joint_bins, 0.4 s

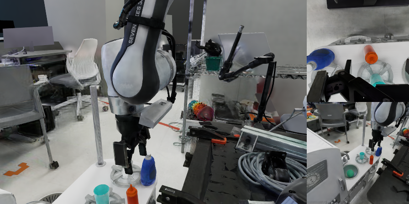R joints -3 44 0 -123 -3 160 -1, 496 -27 192, -13 0 -99, -1 100 0, 88. Camera 260 412 563, 36 -87 -34, -92 -39 0

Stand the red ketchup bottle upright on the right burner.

128 138 128 135 128 130 129 255
